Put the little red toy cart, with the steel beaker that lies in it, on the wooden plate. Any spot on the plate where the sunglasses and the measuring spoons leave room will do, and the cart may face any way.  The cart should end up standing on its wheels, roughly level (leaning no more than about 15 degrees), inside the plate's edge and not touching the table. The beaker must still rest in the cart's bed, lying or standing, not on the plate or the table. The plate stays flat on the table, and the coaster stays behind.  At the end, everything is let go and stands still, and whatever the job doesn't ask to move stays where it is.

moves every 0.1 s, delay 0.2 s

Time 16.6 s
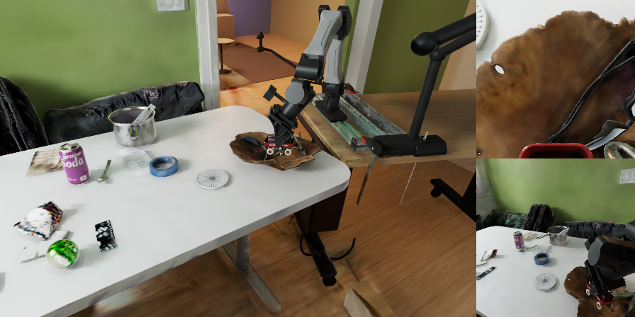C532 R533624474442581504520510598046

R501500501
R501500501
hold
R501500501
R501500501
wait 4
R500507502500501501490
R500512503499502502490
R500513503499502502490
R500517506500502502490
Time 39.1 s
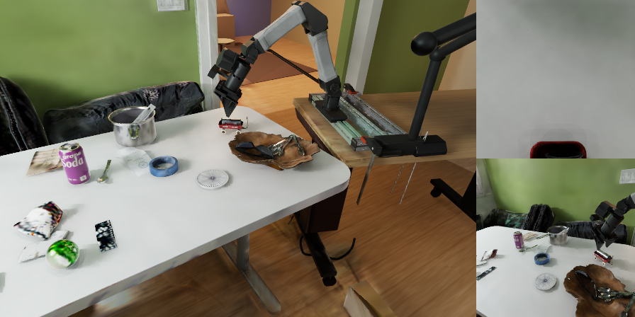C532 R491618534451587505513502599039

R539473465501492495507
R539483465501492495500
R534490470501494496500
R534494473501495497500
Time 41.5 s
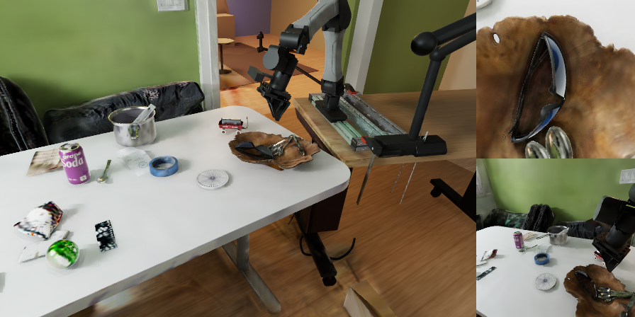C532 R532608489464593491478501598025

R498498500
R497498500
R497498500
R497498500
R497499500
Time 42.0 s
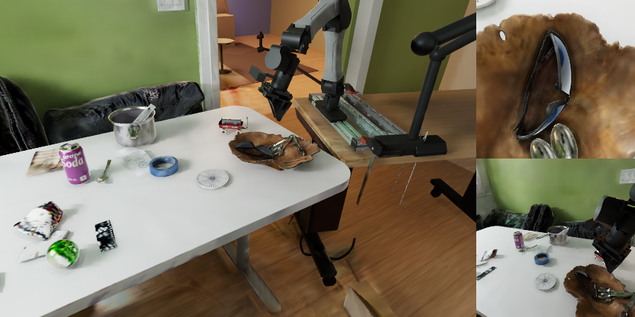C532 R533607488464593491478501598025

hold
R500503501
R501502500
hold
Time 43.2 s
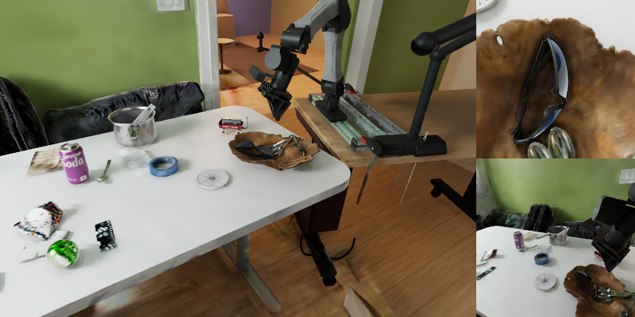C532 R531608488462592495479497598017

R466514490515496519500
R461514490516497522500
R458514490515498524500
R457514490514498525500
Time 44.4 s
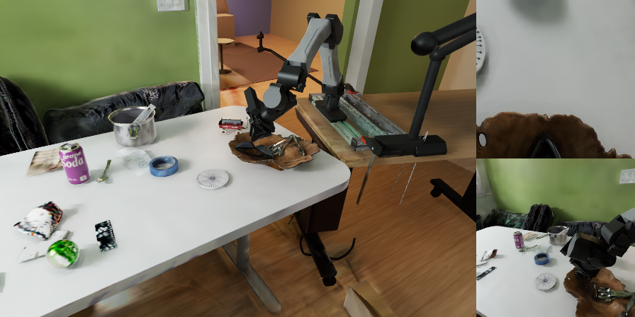C532 R511623481429568516482461590020

R494513509
R494513509
R495514510
R495515511
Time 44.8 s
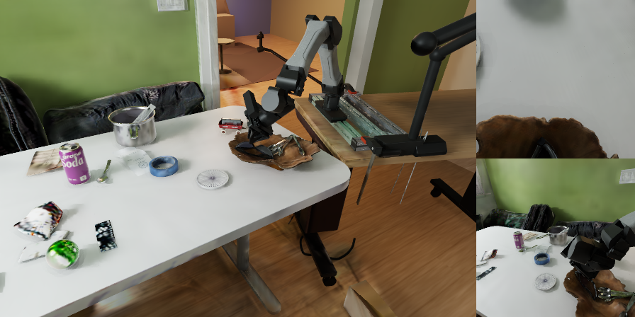C532 R509626482428567516483460590020

R496515511
R497513510
R498510509
R499508508
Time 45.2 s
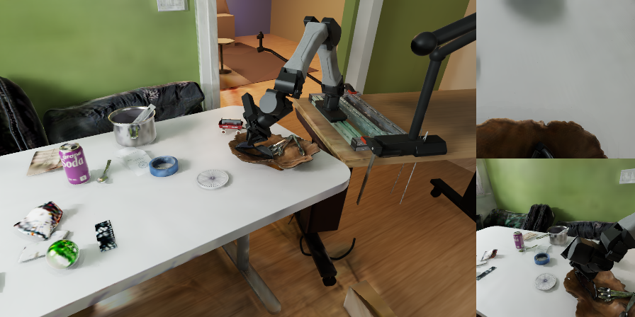C532 R508628483428567516483460590020

R499508507
R499508508
R500507507
R500505505
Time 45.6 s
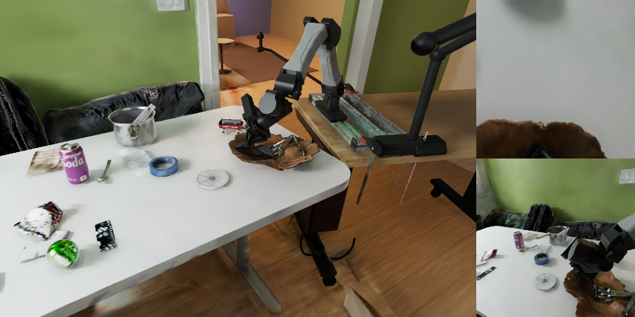C532 R507629484427567516483460590020

R500502501
hold
hold
hold
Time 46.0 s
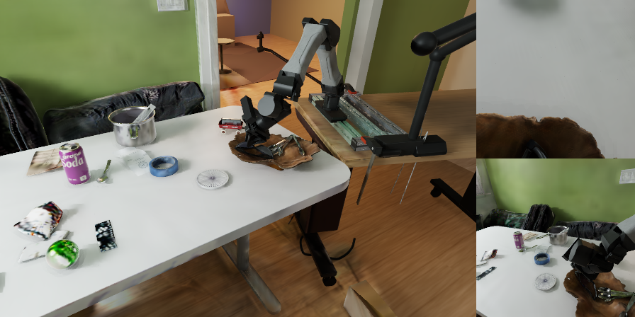C532 R507630485428567517483458589020

R500499500499500499495
R500499501499500499495
R500499501499500499491
R500499501500500499494
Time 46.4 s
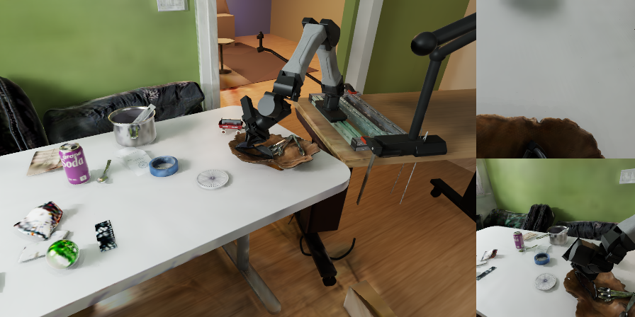C532 R507630485428567517483458589012

R501499500500500499493
R501499500499500499496
hold
hold
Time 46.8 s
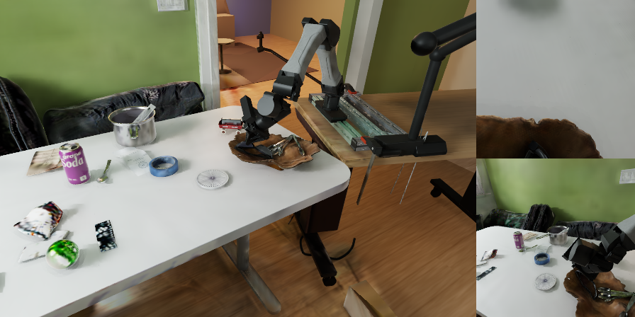C532 R507630485428567517483459589003

R501499500500500500505
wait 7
R500495500500501500500
R499491500500503500500
R498487500499505500500
R496482497498507501500
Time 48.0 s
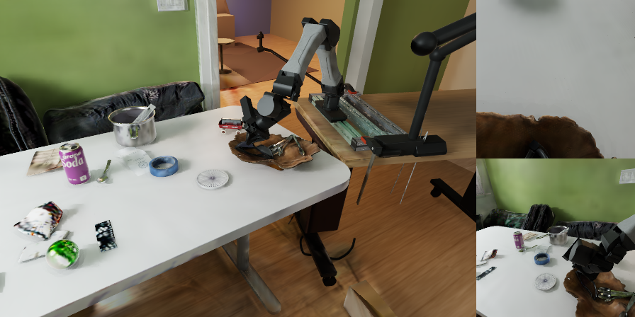C532 R508630486429568519483457589003

R494482497497510502500
R494485501498513503500
R495491506500515502500
R495497510501517502500
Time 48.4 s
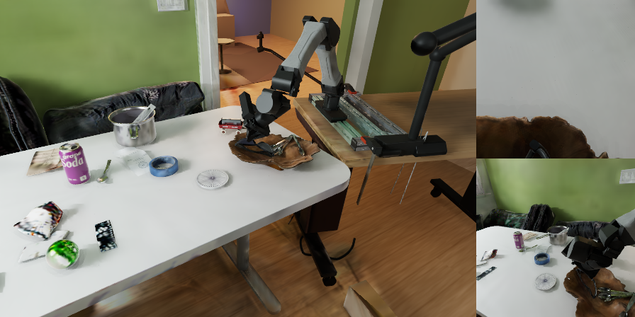C532 R508625485431569521488461591003

R496501513502517501500
R497502514502518501500
R497501513502518502500
R496500511502518502500
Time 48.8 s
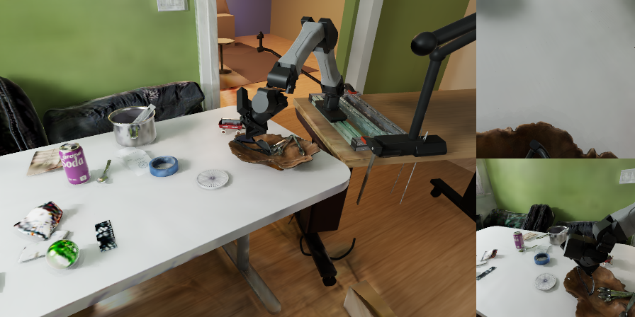C532 R507625487435570531502461592003

R497500511502517502500
R497500512502517502500
R497500513502517503500
R497501512502517503500
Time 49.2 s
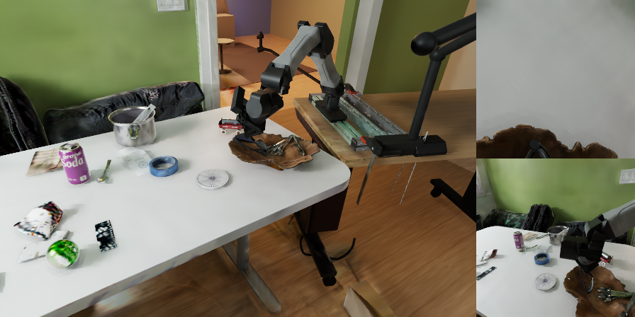C532 R507625489442570540516461591003

R497502511502516503500
R497503510502515503500
R497505509502514502500
R496506508502513503500
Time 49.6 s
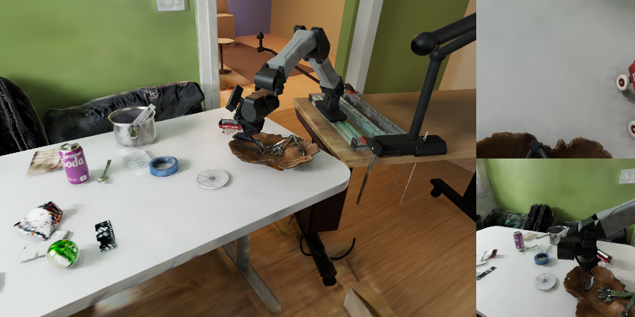C532 R507625491448570549530461587003

R496508507502510503500
R497509506502508502500
R497508504501506502500
R495506501501504503500
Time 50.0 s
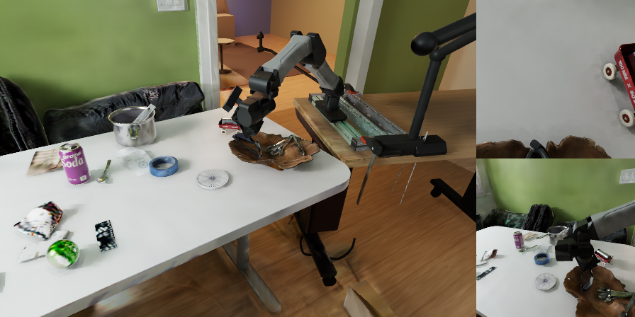C532 R507627493454570555539460583003

R495503500500502503500
R494502499500501503500
R494502498
R494502499
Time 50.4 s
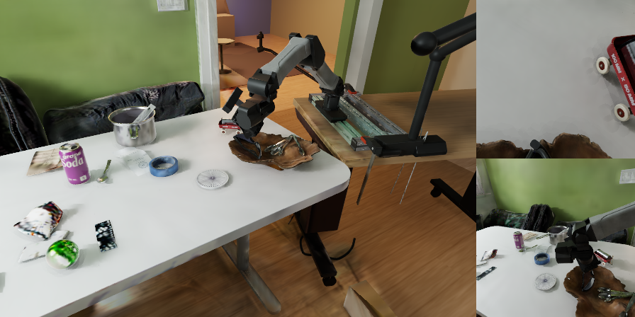C532 R508628494455570556541460582003

R494502499
R495502499
R495501499
R496500499
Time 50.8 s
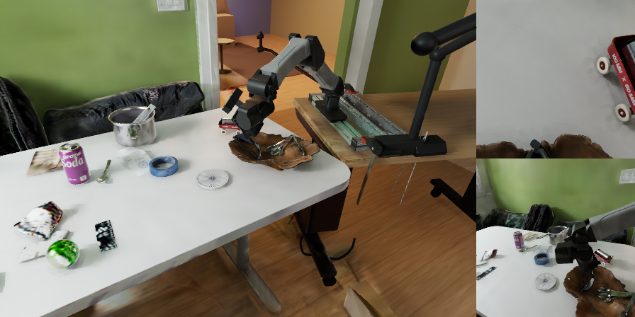C532 R507628494455569557542460582003

R498499499
hold
hold
hold
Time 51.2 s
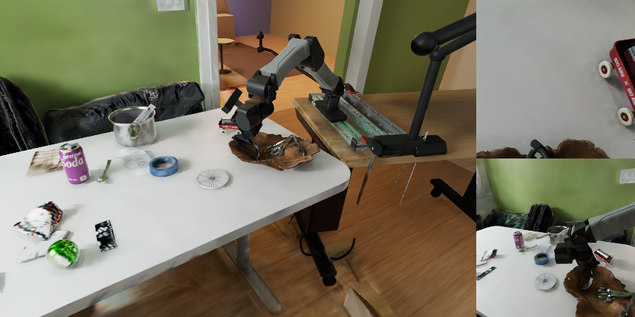C532 R506628494454568557543461582003

hold
R501501499
R502503499
R502503499
R502503499
R502502500500500499514
R502503500500500499506
R502503500
R503503500501500499493
R502503499
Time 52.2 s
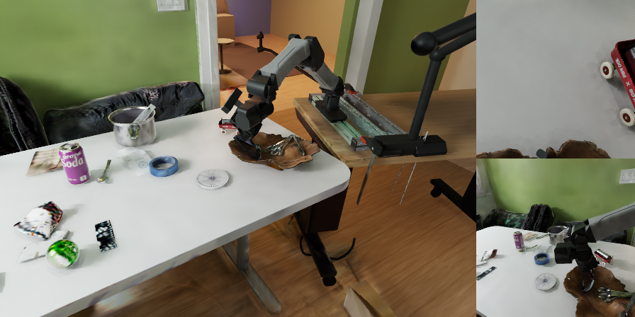C532 R506628494454568557543460581004

R502503499
R502503499
R502502499
R502501499499500499513
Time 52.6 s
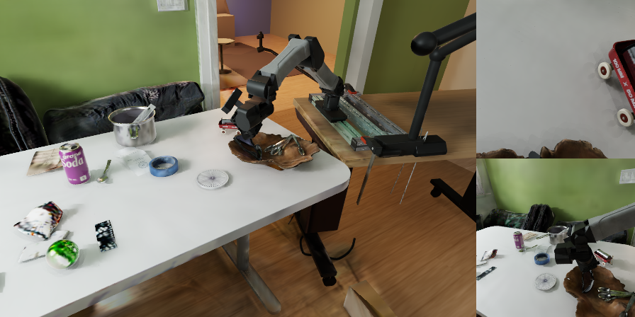C532 R506629494454568557543461581008

R501501499499500500513
R501501499499500499507
hold
R502500501
